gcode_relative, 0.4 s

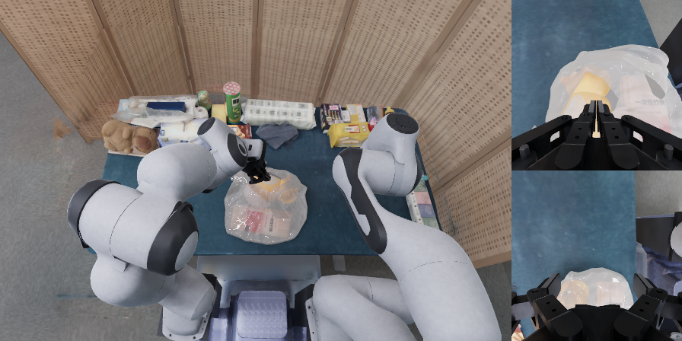R 329 -245 312, -1 3 -100, -100 2 1, 85. L 397 21 182, -4 -57 -82, -100 7 0, 3. Camera -83 35 1160, 46 2 -89, 9 -100 2

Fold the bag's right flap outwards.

T2 G91 G1 X1.3 Y-3.3 Z-2.7 A-0.6 B0.3 C0.0 S0.2
